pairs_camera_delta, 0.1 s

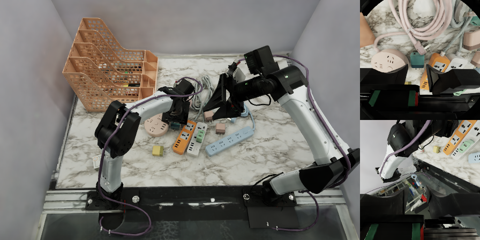R 102 -30 725, -79 23 56, 60 44 67, 49. L -20 9 1038, 5 19 98, 99 14 -8, 56. Camera 948, 0 -50 -87

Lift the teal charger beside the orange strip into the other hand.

R: position x=+0 y=+0 z=+0 rotation rx=+0.0 ry=+0.1 rz=+0.0 grip=+1 | L: position x=-2 y=-4 z=+6 rotation rx=+0.7 ry=+0.0 rz=-0.6 grip=-6
